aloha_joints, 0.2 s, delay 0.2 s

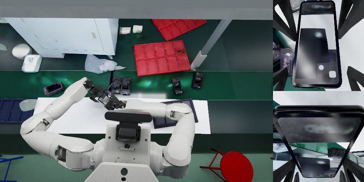R joints -48 -23 92 104 111 35 31, 405 212 130, 34 59 -73, -87 50 0, 72. L joints 25 63 -47 -105 -6 -2 77, 434 267 151, -18 -36 -92, -86 51 -4, 89. Camera 21 -26 1413, 36 1 -93, 6 -100 2
[0.433, 1.104, -0.815, -1.839, -0.107, -0.036, 1.340, 0.99, -0.834, -0.399, 1.604, 1.822, 1.929, 0.602, 0.538, 0.80]

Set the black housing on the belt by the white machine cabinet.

[0.433, 1.106, -0.814, -1.839, -0.106, -0.035, 1.339, 0.71, -0.836, -0.398, 1.605, 1.822, 1.930, 0.606, 0.536, 0.69]
